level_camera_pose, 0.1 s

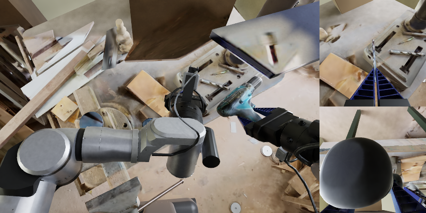R 278 615 151, -25 84 47, -88 0 -47, 57. L 86 626 235, 12 65 75, 99 1 -17, 6. Camera 729, 0 96 28, 100 0 0
R570654288475584547412500453057 L521657309512565575599501483006

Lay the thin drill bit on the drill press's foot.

R570654288475585547412500453016 L522657309515566573598500480003
